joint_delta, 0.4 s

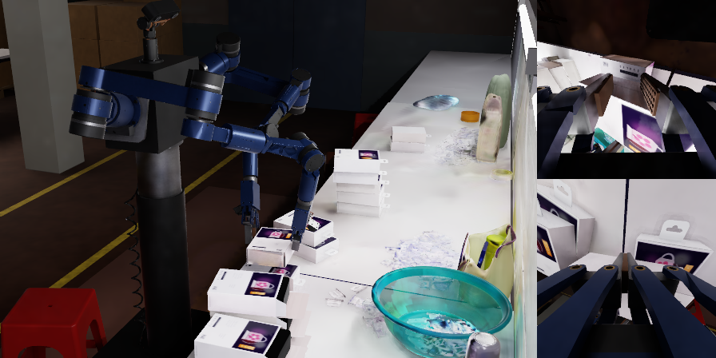R joints -7 79 -56 -63 -65 -137, 437 -59 115, -22 28 -93, 7 -95 -30, 0. L joints 15 77 -93 128 -41 -114, 292 -61 110, 20 -52 -83, -5 84 -54, 35. Camera 934 -1679 946, -32 88 -34, 94 34 0

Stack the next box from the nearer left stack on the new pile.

R485507512498489445500 L505562545533477431500
